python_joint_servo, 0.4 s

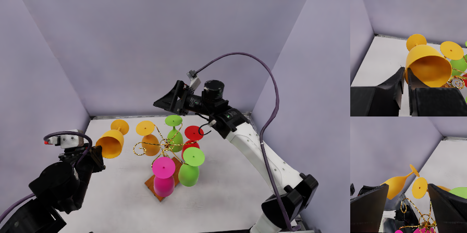R joints 28 99 108 -13 -31 47, 382 31 443, 49 87 -7, 55 -37 -75, 78. L joints -38 42 64 -31 -42 -12, 246 246 386, 99 8 -11, 9 -99 11, 5. Camera -51 6 831, 69 -3 -72, -5 -100 0
right.servo_j([0.488, 1.726, 1.880, -0.229, -0.549, 0.812])
right.gripper.move(0.078)
left.servo_j([-0.665, 0.737, 1.118, -0.536, -0.734, -0.217])
left.gripper.move(0.005)

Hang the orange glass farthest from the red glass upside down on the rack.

right.servo_j([0.324, 1.731, 1.815, -0.101, -0.881, 1.386])
right.gripper.move(0.079)
left.servo_j([-0.725, 0.848, 1.013, 0.148, -0.456, 0.021])
left.gripper.move(0.000)
